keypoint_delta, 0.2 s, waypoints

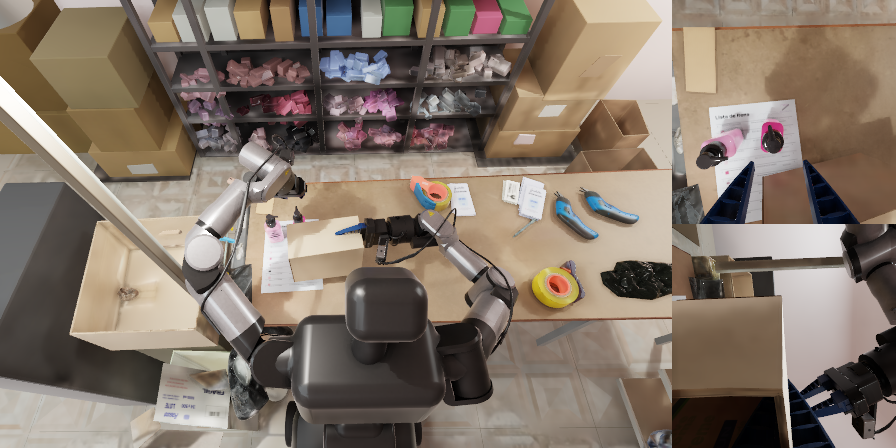R -13 982 544, -99 -3 -12, 3 -100 2, 3. L -159 953 665, 9 94 34, 100 -9 -3, 42. Camera 1209, -2 86 51, 100 2 0

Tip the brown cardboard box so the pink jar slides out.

R515536496503443506511453506 L500500500504500500495500500
